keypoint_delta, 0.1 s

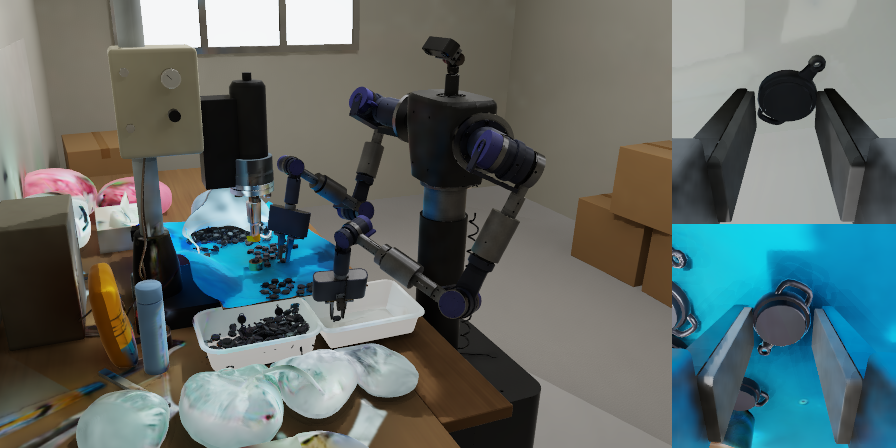R -179 818 1912, -14 97 -19, 82 1 -58, 25. L 3 907 1673, -6 94 33, -99 0 -17, 26. Camera 930, 0 34 94, 100 0 0

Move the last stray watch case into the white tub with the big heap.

R501489501508500494490500506 L501486496510500504486500500
